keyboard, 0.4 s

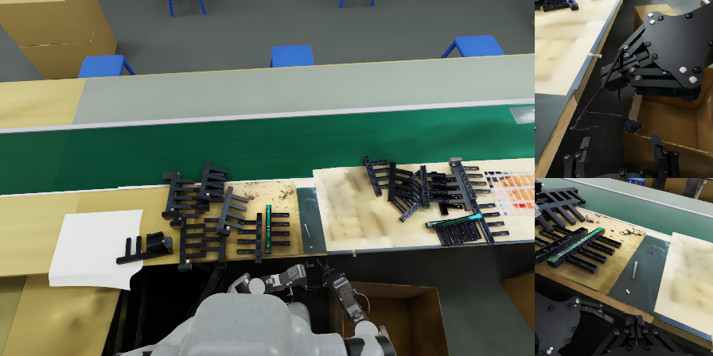R 196 1134 250, -36 35 86, 89 -14 43, 2. L 159 1204 235, 88 42 21, 23 1 -97, 70. Camera 1203, -1 87 48, 100 2 0

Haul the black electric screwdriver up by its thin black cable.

R> x2
